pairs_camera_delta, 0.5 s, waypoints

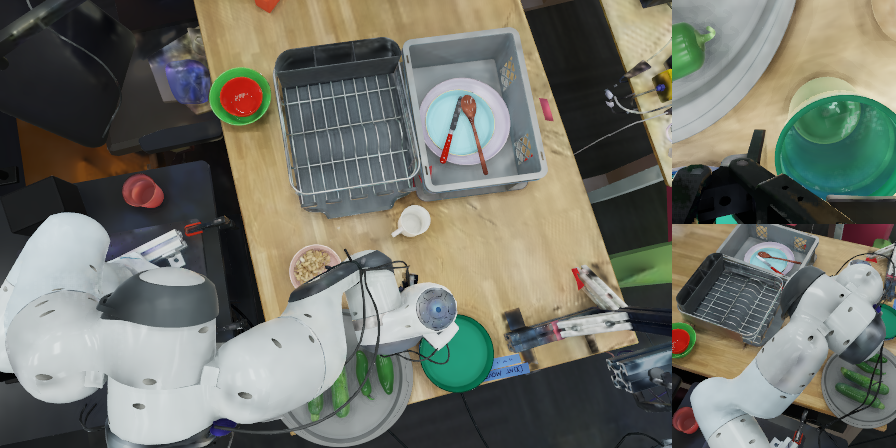R 162 195 1031, -1 16 99, 5 -99 16, 88. Camera 1114, 0 -16 -99

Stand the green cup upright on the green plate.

position x=+2 y=+0 z=+2 rotation rx=+0.4 ry=-0.1 rz=+0.0 grip=-39
